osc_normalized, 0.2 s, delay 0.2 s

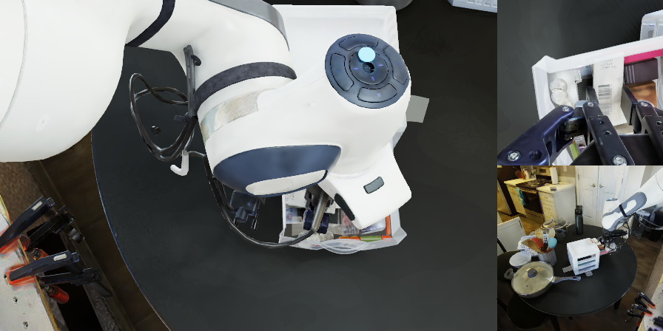R 536 -114 141, -2 1 -100, 66 75 -1, 29. Camera 344 -279 916, 16 30 -94, 88 -48 0

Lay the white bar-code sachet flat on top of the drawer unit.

[-0.003, 0.003, 0.035, 0.000, 0.000, 0.000, 0.60]
